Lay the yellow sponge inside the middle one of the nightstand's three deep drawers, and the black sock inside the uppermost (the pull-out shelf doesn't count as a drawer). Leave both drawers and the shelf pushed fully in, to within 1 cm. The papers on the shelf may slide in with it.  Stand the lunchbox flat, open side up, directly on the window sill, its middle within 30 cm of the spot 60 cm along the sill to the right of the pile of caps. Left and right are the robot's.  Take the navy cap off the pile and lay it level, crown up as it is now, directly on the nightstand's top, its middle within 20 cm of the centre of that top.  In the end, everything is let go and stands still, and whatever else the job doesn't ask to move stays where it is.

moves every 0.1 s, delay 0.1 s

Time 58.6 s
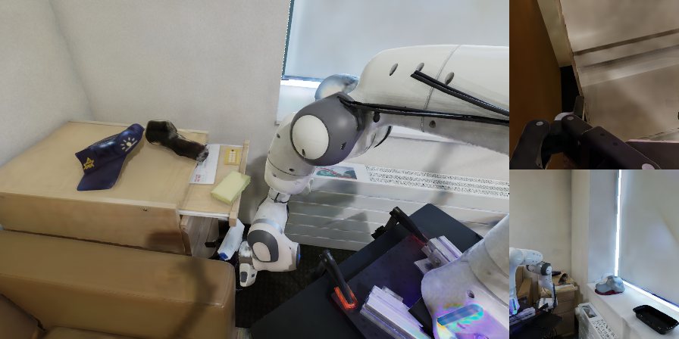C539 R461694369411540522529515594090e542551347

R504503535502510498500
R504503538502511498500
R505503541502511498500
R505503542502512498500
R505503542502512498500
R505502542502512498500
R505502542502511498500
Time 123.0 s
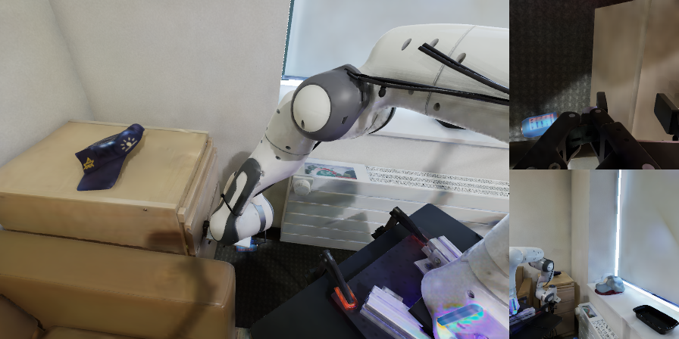C539 R476699383474597501404474504053e541544351

R483510500500503499500
R486510500
R486510500
R485510500
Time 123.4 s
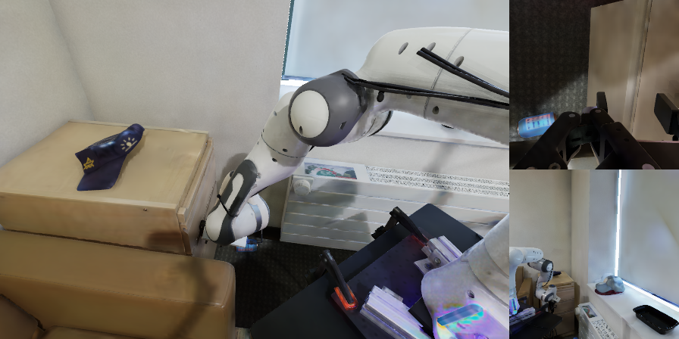C539 R473700384474597501404474504053e540545350

R485509500
R485508499
R485508499
R484507499
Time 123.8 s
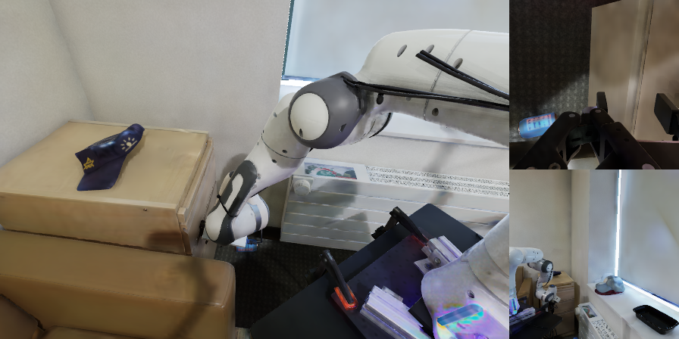C539 R473700384475597501403475505053e540545349

R484507498
R484507498
R484506498
R484506498
R484506498
R499504498
R514501497
R524499497
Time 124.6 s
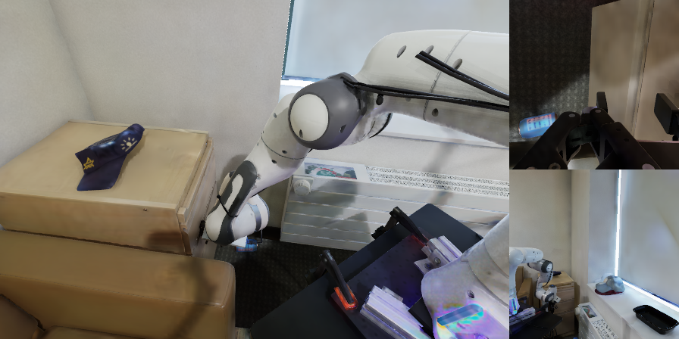C539 R473700384474597501403474505053e540545349

R538494496500502498537
R548488494499501496537
R548484494498501496534
R545467493497500492524
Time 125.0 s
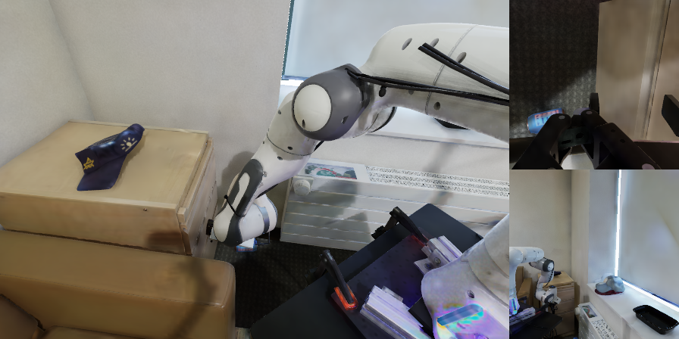C539 R481699385474597503404474506070e542542352

R542452492497500489514
R540439492498500485505
R540432491498501483500
R534448490498502485500
